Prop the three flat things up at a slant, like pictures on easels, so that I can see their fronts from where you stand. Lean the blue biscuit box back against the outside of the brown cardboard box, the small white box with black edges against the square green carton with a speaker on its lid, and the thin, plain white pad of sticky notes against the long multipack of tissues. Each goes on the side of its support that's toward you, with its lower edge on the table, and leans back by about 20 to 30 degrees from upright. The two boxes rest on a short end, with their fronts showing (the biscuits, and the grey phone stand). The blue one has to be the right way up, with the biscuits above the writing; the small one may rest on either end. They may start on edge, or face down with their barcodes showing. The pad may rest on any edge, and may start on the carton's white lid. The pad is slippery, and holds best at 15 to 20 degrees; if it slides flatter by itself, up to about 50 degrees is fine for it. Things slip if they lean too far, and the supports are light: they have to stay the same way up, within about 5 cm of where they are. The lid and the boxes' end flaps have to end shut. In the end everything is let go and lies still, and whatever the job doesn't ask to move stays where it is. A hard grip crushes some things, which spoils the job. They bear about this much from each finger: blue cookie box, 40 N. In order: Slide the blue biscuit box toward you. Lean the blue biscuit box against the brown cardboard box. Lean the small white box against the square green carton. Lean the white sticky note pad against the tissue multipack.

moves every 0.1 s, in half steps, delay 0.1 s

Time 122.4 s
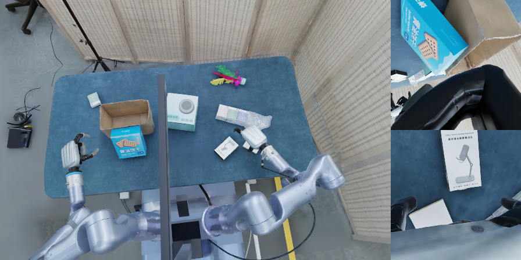C570 R553781339472596498441484579099e602691284 L389750325560553561447469579055e382702213

R460540500484488496500
R472530501489492495500
R482526500490494497500
R486526498490494497500
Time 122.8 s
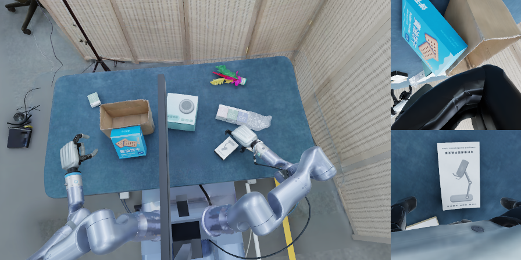C570 R546788340474596487435493576099e599692290 L390750325560553560447469579055e382701212

R490524497492494497500
R490518497494496499500
R494516497496496498500
R492514497496496498500
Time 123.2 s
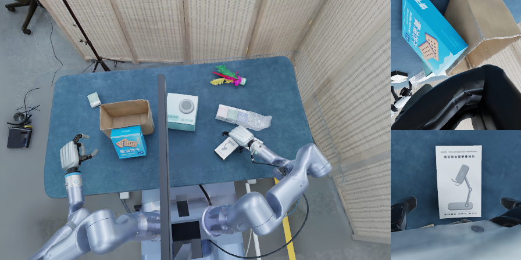C570 R544792339476595482433497574099e596694292 L390750325560553560447469579055e382701212

R492514499496496500500
R494514497494496499500
R496512498
R498506500
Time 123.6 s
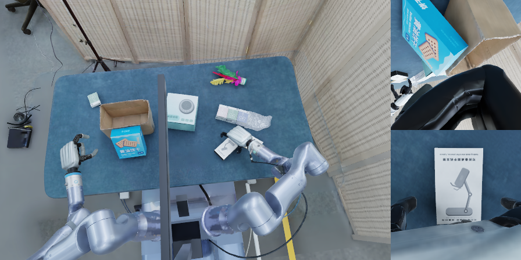C570 R543794339477595479431499573099e595695294 L390750325560553560447469579055e382701212

hold
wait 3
R494518495
R491532491
R493530491
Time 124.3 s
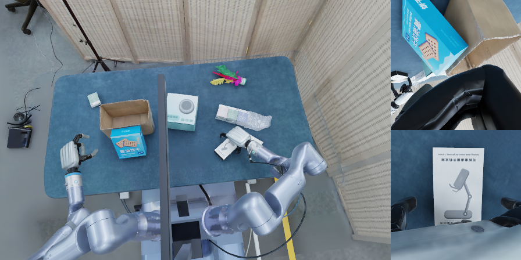C570 R542798338477595478431500572099e594697294 L390750325560553560447469579055e382701212

R496522496
R496518496
R496518496
R498514498
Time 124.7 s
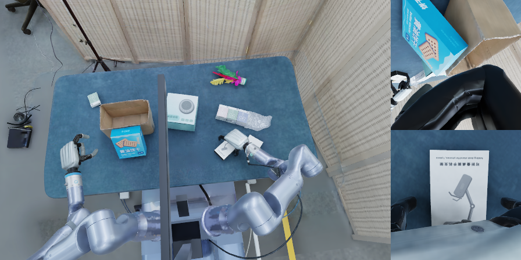C570 R541802337477595478431500572099e594702293 L390750325560553560447469579055e382701212

R496512496
R496512496
R498512496
R498510498
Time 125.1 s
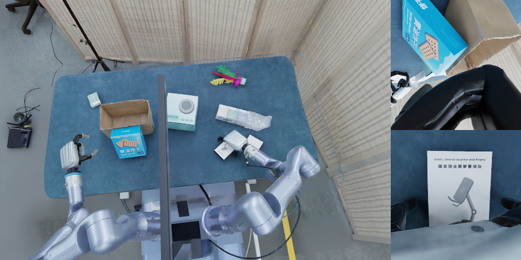C570 R540804337477595478431500572099e593704293 L390750325560553560447469579055e382701212

R498506498500500500460
R500502498500500500460
R500502498500500500460
R500502498498500498460
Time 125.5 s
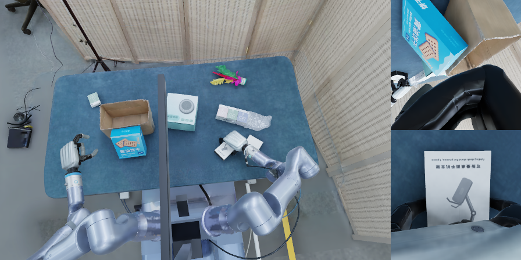C570 R540805337477595479431499572066e593705293 L390750325560553560447469579055e382701212

R500502498498500498460
R500504498500500500460
hold
hold
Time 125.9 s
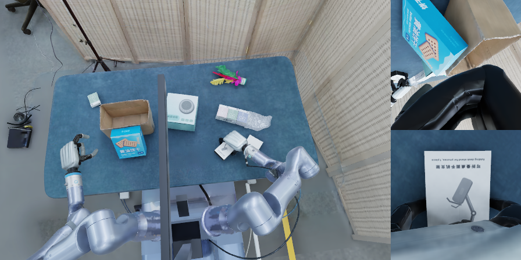C570 R540805337477595479431499573066e593705293 L390750325560553560447469579055e382701212

hold
hold
R494482499509494495490
R490462501517488490490
R475452505523488490490
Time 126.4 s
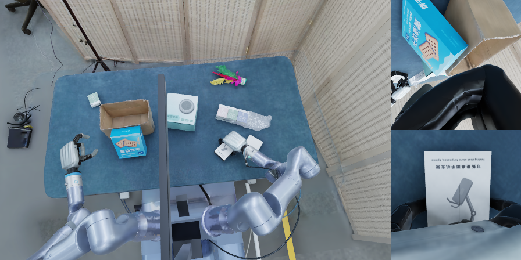C570 R539802336483597484427499569066e594704293 L390750325560553560447469579055e382701212

R464454512529486489490
R449458511529486491490
R442462516529486489490
R432468515527486491490
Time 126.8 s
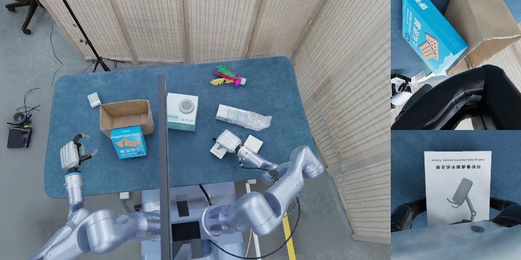C570 R531795338495600505419493558066e594702293 L390750325560553560447469579055e382701212

R428470516525486491490
R453480511517492496490
R450482513517494496490
R442482520523490488490
